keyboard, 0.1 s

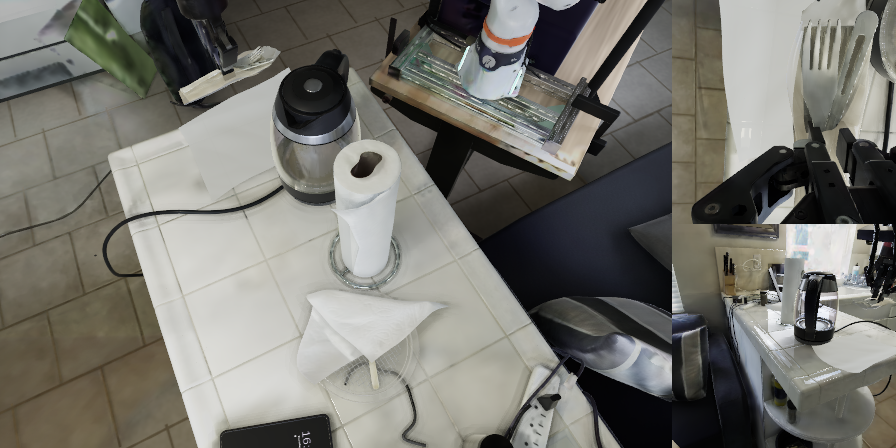R -188 550 578, 8 99 -11, 55 -14 -82, 15. Camera 725, 0 89 45, 100 -1 0

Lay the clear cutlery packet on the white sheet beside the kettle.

> d1 f26 w3 x15
